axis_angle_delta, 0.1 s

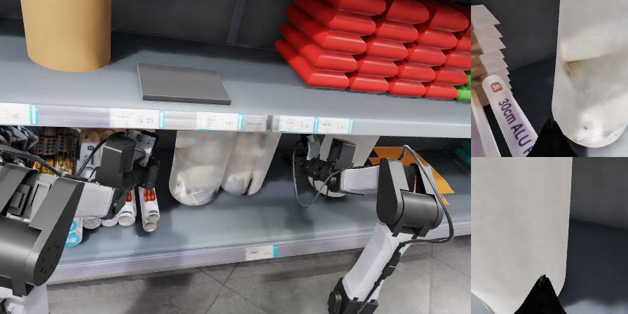R 467 -329 159, 84 40 -35, 38 -91 -13, 0. L 431 82 182, 79 -54 -29, -55 -83 4, 0. Camera -248 198 761, 71 -36 -60, -28 -93 23

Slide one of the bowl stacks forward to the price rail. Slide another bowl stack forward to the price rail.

right position: 2.9 -0.3 1.6; rotation: 0.13 -0.70 0.70 8.4
left position: 3.6 -2.2 2.2; rotation: -0.41 -0.74 -0.53 7.9
